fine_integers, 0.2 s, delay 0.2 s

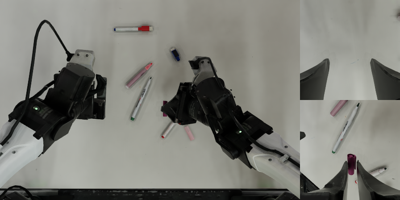R 264 -42 63, 47 58 -66, 18 -80 -58, 13. L 275 169 58, 46 -6 -88, -9 -100 1, 67. Camera 151 5 752, 19 0 -98, 0 -100 0
26441,-4215,6327,-23984,-171,-6797,1263,27472,16895,5811,30119,-1379,7449,6722

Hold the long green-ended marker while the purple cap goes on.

26476,-5494,7396,-22552,3274,-7519,0,29210,8360,6277,29074,-4097,7771,6744
